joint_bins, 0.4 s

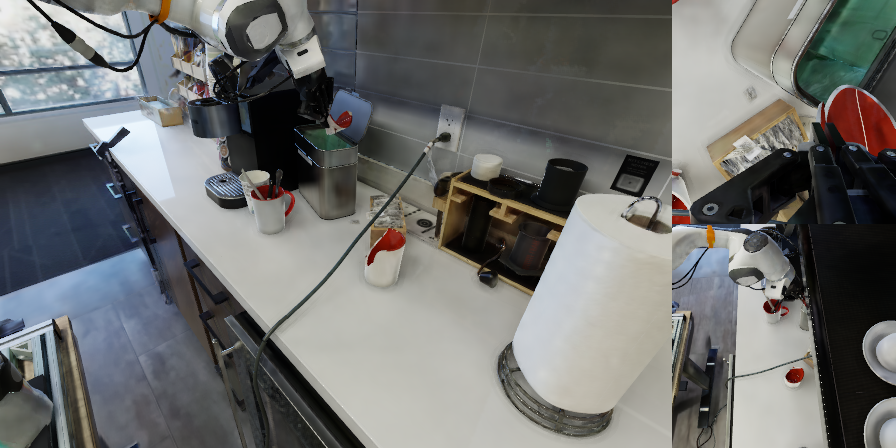R joints 15 14 -11 -95 10 135 68, 742 79 297, 44 12 -89, 83 33 45, 5. Camera 249 -579 530, 53 66 -54, 78 -62 0

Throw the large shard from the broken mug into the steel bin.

138 144 129 147 125 127 142 1
